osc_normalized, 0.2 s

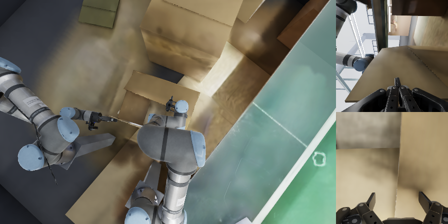R 562 -196 -262, 1 -2 -100, 98 18 0, 87. L 269 164 -194, 36 -93 1, -3 -3 -100, 0. Camera 430 -175 952, 7 4 -100, 50 -86 0

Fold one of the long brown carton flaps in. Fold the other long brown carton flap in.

[0.003, -0.002, 0.052, 0.000, 0.000, 0.000, -1.00, 0.074, 0.014, -0.003, 0.048, 0.131, 0.001, 0.99]
